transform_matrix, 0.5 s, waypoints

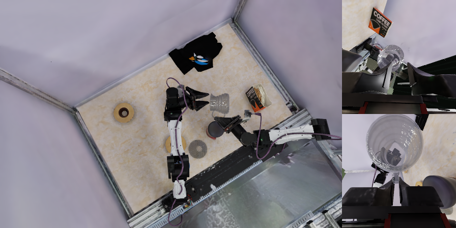R 252 -72 237, 98 10 -15, -14 -14 -98, 13. L 368 -74 253, -13 -97 -21, 58 -24 78, 46. Camera 188 241 1441, 17 -10 -98, -52 -85 0
right matrix: 0.117 -0.138 0.983 0.252 -0.985 -0.144 0.097 -0.072 0.129 -0.980 -0.153 0.237; gripper: 0.013
left matrix: 0.807 0.576 -0.128 0.368 0.019 -0.242 -0.970 -0.074 -0.590 0.781 -0.207 0.253; gripper: 0.046

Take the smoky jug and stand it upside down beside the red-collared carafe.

right matrix: 0.238 -0.225 0.945 0.222 -0.848 -0.523 0.089 -0.117 0.474 -0.822 -0.315 0.203; gripper: 0.000
left matrix: 0.803 0.583 -0.126 0.391 0.032 -0.254 -0.967 -0.027 -0.595 0.772 -0.223 0.247
